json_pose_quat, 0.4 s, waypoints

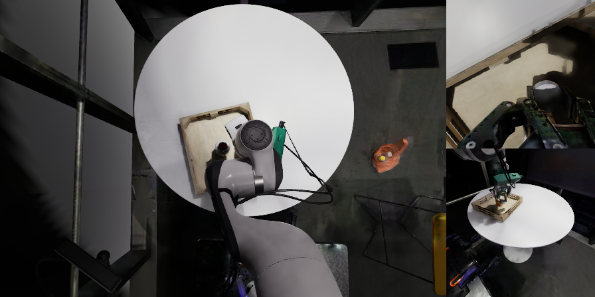R 554 85 84, 1 -1 -100, -97 24 -1, 38. Camera 453 158 910, 14 0 -99, 1 -100 0
{"arm": {"position": [0.554, 0.085, 0.084], "rotation": [0.001, 0.618, -0.786, 0.007], "gripper": 0.038}}

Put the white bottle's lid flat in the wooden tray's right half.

{"arm": {"position": [0.553, 0.083, 0.040], "rotation": [0.002, 0.616, -0.788, 0.002], "gripper": 0.000}}
